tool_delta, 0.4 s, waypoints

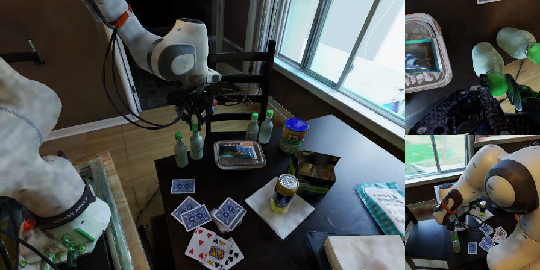R -42 451 568, -2 100 0, -98 -2 18, 26. Camera 629, -2 65 76, 100 3 0

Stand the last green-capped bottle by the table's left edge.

R495499518503499501475
